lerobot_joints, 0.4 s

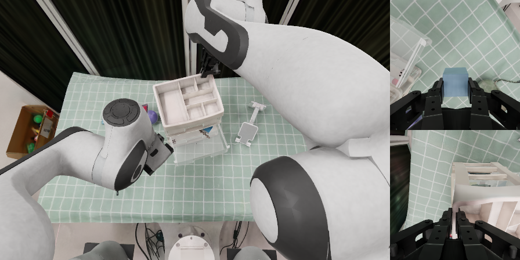R joints 9 23 3 -95 16 115 31, 629 -62 247, -9 26 -96, -95 -32 0, 5. L joints -2 -19 -23 -159 -10 139 69, 338 109 165, -2 2 -100, -77 64 3, 31. Camera 166 -40 848, 38 0 -93, 3 -100 1
{"right_j1.pos": 9.1, "right_j2.pos": 22.8, "right_j3.pos": 3.1, "right_j4.pos": -94.9, "right_j5.pos": 16.1, "right_j6.pos": 114.8, "right_j7.pos": 31.3, "right_grip.pos": 6, "left_j1.pos": -1.7, "left_j2.pos": -19.4, "left_j3.pos": -23.0, "left_j4.pos": -159.3, "left_j5.pos": -10.2, "left_j6.pos": 139.3, "left_j7.pos": 68.9, "left_grip.pos": 37}

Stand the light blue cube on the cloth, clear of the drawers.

{"right_j1.pos": 9.1, "right_j2.pos": 22.8, "right_j3.pos": 3.1, "right_j4.pos": -94.9, "right_j5.pos": 16.1, "right_j6.pos": 114.8, "right_j7.pos": 31.3, "right_grip.pos": 1, "left_j1.pos": 1.1, "left_j2.pos": -10.0, "left_j3.pos": -23.6, "left_j4.pos": -164.3, "left_j5.pos": -8.5, "left_j6.pos": 154.7, "left_j7.pos": 69.2, "left_grip.pos": 1}
